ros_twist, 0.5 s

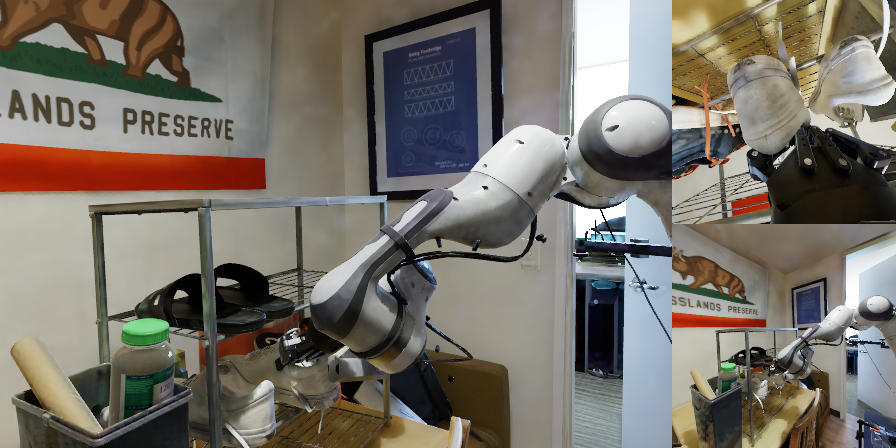R 703 105 314, 81 7 -59, 12 95 27, 8. Camera 130 694 621, 60 -80 -6, -80 -60 -2

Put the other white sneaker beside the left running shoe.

twist: {linear: {x: 0.023, y: 0.003, z: -0.003}, angular: {x: 0.00, y: -0.01, z: -0.01}}
gripper: {position: 0.000}
